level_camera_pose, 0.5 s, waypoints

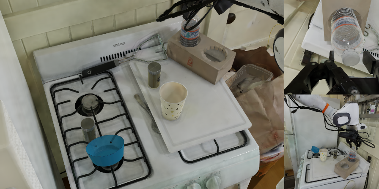R 166 857 1018, -22 95 22, -67 2 -74, 52. Camera 1116, 0 79 62, 100 0 0
R542714505478595522433502426052

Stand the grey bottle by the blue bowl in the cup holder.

R543707495478595522432501427087
